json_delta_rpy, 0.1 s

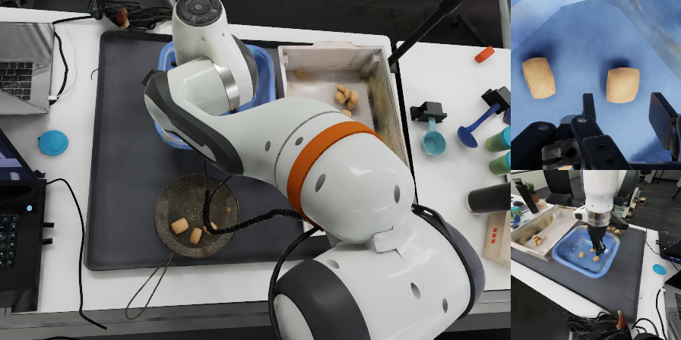R 658 205 77, 1 1 -100, 69 72 2, 42. Camera 299 200 855, 23 -16 -96, -3 -99 16

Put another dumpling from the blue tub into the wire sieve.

{"arm": {"position": {"x": 1.0, "y": 0.2, "z": -2.6}, "grip": 0.47}}
